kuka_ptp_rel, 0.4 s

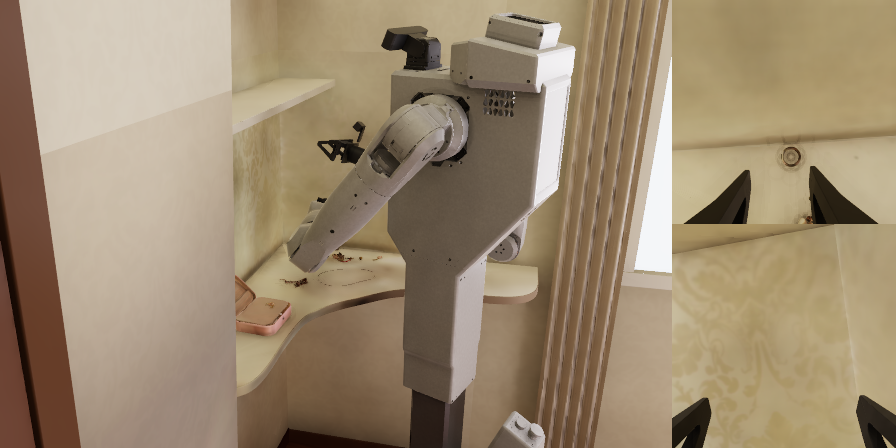R joints 11 -13 5 130 -25 -12 -4, 537 -172 420, 94 21 26, 27 -94 -20, 90. L joints 38 10 -68 -76 22 33 15, 570 -253 77, 32 -69 -65, -94 -34 -10, 35. Camera -704 1462 891, 56 -76 -34, -81 -59 0

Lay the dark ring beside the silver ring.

R: GRIP(89.4)
L: PTP_REL {A1 0.57, A2 -3.82, A3 -1.27, A4 6.52, A5 -0.68, A6 -3.56, A7 0.48}
L: GRIP(36.8)
